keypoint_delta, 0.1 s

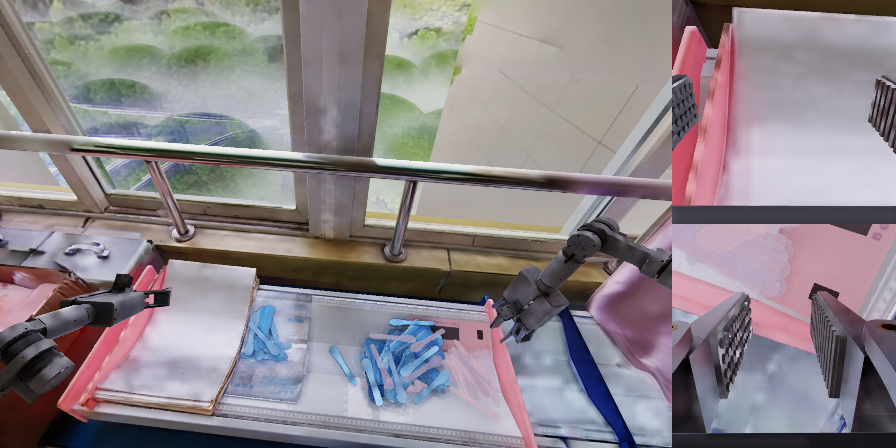R 428 726 389, -6 100 2, -27 -3 96, 31. L -420 647 439, 2 69 72, 100 1 -4, 81. Base. Camera 808, 2 69 72, 100 -3 0

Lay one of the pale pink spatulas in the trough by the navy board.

R488500503502500495496499503 L500500500 B500500500
